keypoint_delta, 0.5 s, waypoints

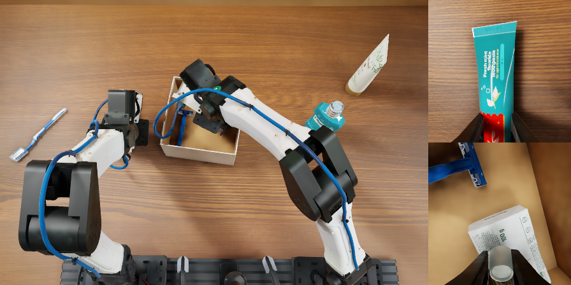R -6 872 359, -7 96 29, 45 -23 86, 18. L -221 909 326, -12 91 41, 99 13 -1, 21. Camera 927, 0 95 30, 100 0 0

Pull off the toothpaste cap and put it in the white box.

R500499500494502493504496512 L500500500521503500479497500
